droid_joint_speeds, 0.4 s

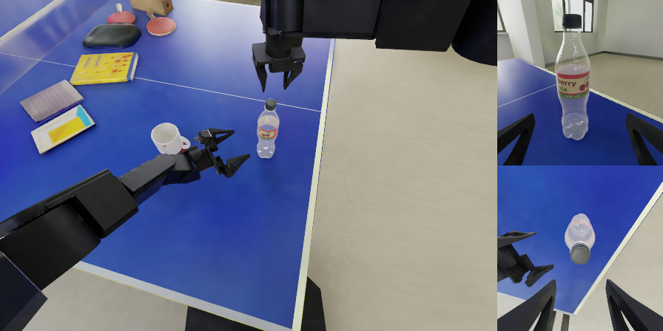R joints -85 9 104 -65 -108 -45 68, 658 -34 302, 0 1 -100, 18 -98 -1, 51. L joints 31 -22 -57 50 24 -32 36, 598 59 140, 49 -87 0, -87 -49 0, 95. Torso joints 0. Base. Camera 219 23 668, 50 1 -86, 1 -100 -1

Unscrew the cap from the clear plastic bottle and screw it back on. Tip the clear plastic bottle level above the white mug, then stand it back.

[0.02, -0.02, 0.01, 0.06, 0.00, 0.04, -0.07, 0.48, 0.08, 0.19, 0.00, -0.24, 0.00, -0.01, 0.01, 0.04, 0.000, 0.000, 0.000, 0.000]
